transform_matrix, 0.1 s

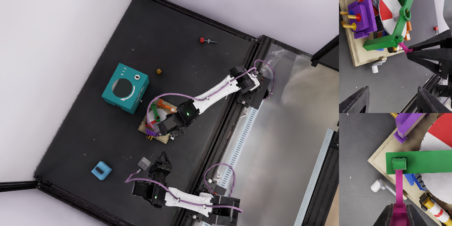R 271 82 110, 20 19 -96, 68 -73 0, 9. L 253 217 153, 30 -82 -49, -20 -56 81, 40. Camera 192 275 1369, 9 -20 -98, -90 -43 0
right matrix: 0.705 0.680 0.201 0.271 0.652 -0.733 0.192 0.082 0.278 -0.005 -0.961 0.110; gripper: 0.009
left matrix: 0.931 -0.202 0.304 0.253 0.146 -0.557 -0.817 0.217 0.334 0.805 -0.489 0.153; gripper: 0.040

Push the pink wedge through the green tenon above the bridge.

right matrix: 0.706 0.681 0.197 0.275 0.654 -0.733 0.187 0.085 0.272 -0.003 -0.962 0.110; gripper: 0.000
